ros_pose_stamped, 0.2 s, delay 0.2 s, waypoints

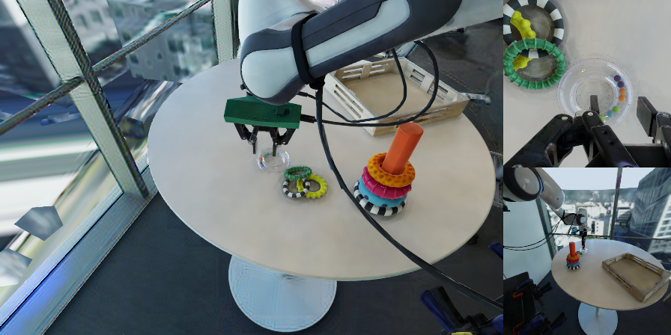R 702 255 42, -3 -1 -100, 64 77 -3, 42. Camera 281 510 499, 61 -32 -72, -47 -88 -1
pose: {position: {x: 0.7023, y: 0.2546, z: 0.0422}, orientation: {x: -0.338, y: -0.941, z: 0.009, w: 0.011}}
gripper: {position: 0.0417}

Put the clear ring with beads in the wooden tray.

pose: {position: {x: 0.7086, y: 0.2604, z: 0.0204}, orientation: {x: -0.338, y: -0.941, z: 0.000, w: -0.002}}
gripper: {position: 0.0419}
